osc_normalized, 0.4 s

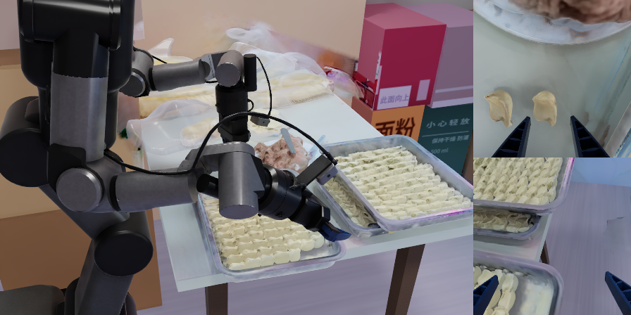R 427 -319 153, 77 21 -60, 23 -97 -5, 101. L 346 141 54, 4 -2 -100, 27 -96 3, 37. Camera 27 -1058 769, 23 84 -50, 96 -26 0

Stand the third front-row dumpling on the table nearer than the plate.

[0.000, 0.000, 0.000, 0.000, 0.000, 0.000, -1.00, -0.104, 0.120, 0.233, -0.106, -0.192, 0.658, 0.24]
